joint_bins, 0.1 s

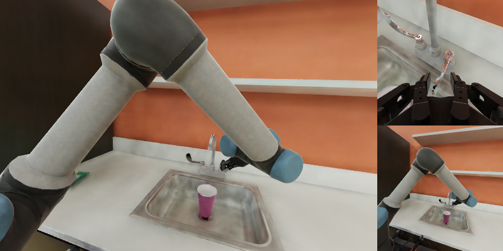R joints -235 -54 94 -129 -45 -92, 624 -349 201, 57 42 -71, 59 -81 0, 36. Camera -62 -324 508, 95 25 -16, 27 -96 6

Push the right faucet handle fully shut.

128 130 125 130 128 127 109
